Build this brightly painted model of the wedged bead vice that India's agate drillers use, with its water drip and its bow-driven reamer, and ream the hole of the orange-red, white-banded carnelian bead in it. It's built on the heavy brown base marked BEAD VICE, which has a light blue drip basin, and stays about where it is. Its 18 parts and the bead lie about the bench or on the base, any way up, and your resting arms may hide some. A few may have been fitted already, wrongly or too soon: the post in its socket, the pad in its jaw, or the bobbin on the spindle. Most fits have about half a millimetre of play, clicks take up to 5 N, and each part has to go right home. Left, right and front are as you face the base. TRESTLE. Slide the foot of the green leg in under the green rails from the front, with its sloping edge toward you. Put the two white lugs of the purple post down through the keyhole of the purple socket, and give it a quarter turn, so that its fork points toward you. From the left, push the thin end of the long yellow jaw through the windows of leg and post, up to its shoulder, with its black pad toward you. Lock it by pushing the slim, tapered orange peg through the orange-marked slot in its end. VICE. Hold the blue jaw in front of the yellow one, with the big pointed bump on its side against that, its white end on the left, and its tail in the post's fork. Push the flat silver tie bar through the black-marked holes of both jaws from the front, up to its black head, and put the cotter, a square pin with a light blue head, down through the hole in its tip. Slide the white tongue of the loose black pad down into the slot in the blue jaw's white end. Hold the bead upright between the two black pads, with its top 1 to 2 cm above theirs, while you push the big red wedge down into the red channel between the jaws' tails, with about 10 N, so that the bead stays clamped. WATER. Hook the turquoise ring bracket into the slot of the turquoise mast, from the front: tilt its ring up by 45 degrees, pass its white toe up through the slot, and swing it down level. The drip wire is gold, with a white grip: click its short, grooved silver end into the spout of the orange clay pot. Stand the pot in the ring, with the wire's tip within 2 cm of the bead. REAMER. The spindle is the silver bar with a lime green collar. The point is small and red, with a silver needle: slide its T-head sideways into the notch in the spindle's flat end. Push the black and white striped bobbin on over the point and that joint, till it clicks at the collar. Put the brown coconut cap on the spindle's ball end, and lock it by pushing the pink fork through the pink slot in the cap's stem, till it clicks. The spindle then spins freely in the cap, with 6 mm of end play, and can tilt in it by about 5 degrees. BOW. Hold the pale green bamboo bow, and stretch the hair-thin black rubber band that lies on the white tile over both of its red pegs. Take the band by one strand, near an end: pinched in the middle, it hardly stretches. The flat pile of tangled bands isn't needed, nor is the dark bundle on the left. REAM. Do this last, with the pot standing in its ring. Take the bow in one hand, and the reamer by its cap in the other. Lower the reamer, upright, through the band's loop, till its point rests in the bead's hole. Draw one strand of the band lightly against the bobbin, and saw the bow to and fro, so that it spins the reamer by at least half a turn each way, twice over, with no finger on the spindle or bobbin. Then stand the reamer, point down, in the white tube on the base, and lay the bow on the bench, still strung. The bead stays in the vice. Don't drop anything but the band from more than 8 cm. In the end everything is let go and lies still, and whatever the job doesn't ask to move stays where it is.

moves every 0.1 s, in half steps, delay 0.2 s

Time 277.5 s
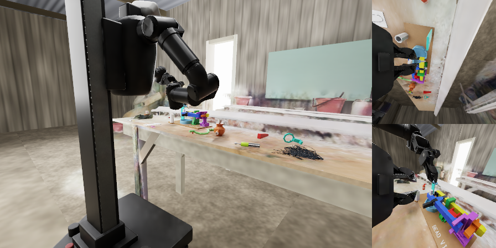C510 R482527584498538592519591463030e516498445 L497529609551579467563439451012e400456601

L518496488485484509490
L522496486485482509490
L520500486484482511490
L521496482482480514490
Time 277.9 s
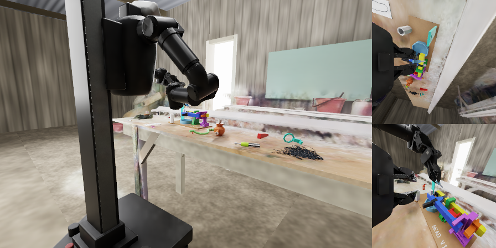C510 R482527584498538592519591463030e516498445 L501527607550579465570439463012e403457600

L518498486486484511490
L517498483486484511490
L520498486482478514490e502532489
L513498483485486509490e502536487
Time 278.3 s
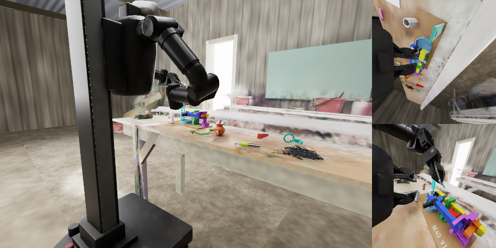C510 R482527584498538592519591463030e516498445 L505526605549579463579442480012e404459599

L521490482481482506490
L524488485479476510490
L516494487487486508490
L517492483485486507490
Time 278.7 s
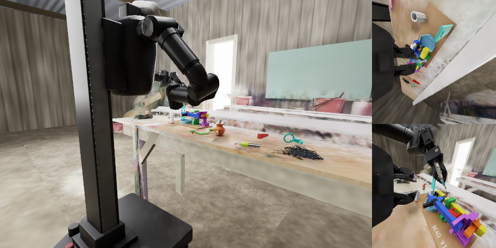C510 R482527584498538592519591463030e516498445 L508525603547579460585448499012e404464597

L518492486479478510490e508536480
L515494485485486507490
L516492487483484507490
L515492491480478512490
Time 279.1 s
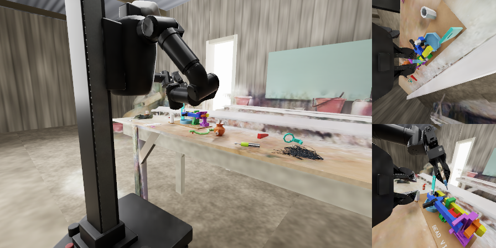C510 R482527584498538592519591463030e516498445 L510524601547578458588455514012e404469595

L510496490485486507490
L512494488485484507490
L510494490480478512490e512530477
L508494488485486507490e514530477
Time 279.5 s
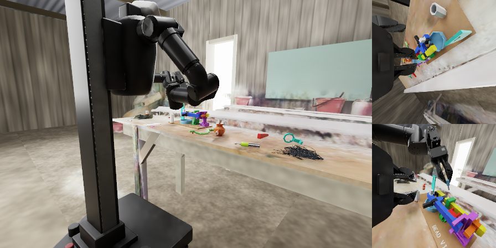C510 R482527584498538592519591463030e516498445 L513523600547576455588463530012e406472593

L512492488483484505490
L511496492478476512490
L510496490476476515490
L506496491476476515490e518522478
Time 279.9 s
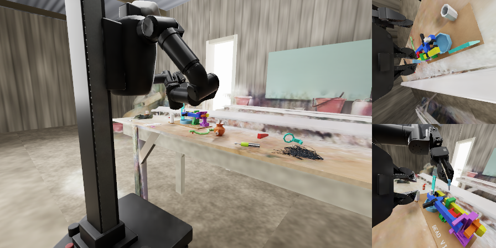C510 R482527584498538592519591463030e516498445 L514522599548574453585475546012e407477590

L505500493485484509490e516524477
L508502490490492502490
L501508496494496501490
L500510498494496503490
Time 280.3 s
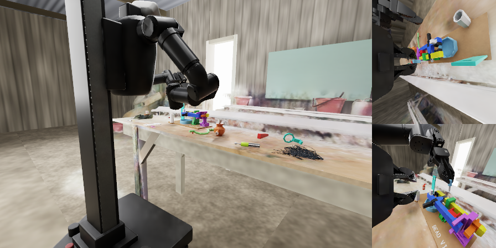C510 R482527584498538592519591463030e516498445 L515522598548572451579488560012e410479587

L500512498494494503490
L502510498496496503490
L501510496496496503490
L503510495494496503490e508510488
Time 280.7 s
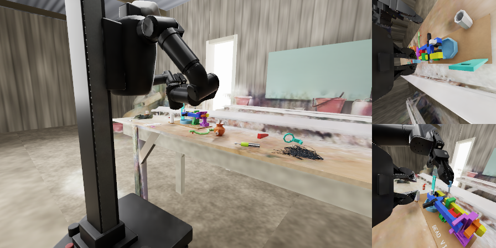C510 R482527584498538592519591463030e516498445 L515524598549572450577491563012e410480586

L501510496494496501490e510510488
L503510495494496501490
L500508498
L502504498
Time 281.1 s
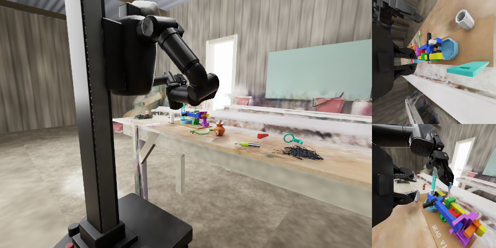C510 R482527584498538592519591463030e516498445 L515525598549571450576493565012e411481585

hold
hold
hold
hold
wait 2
